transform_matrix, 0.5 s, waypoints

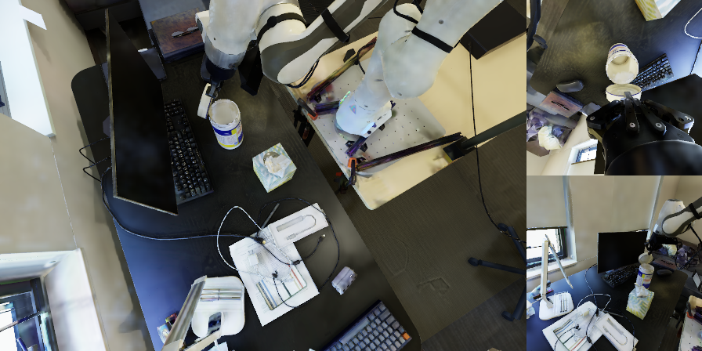R 469 -202 299, 23 -22 -95, 70 71 0, 1. Camera 562 235 873, -16 -24 -96, -87 49 2
matrix: -0.675 0.702 0.226 0.469 0.667 0.712 -0.221 -0.202 -0.316 0.002 -0.949 0.299; gripper: 0.001

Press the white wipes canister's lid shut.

matrix: -0.698 0.703 0.138 0.504 0.689 0.712 -0.137 -0.240 -0.194 -0.001 -0.981 0.291; gripper: 0.000
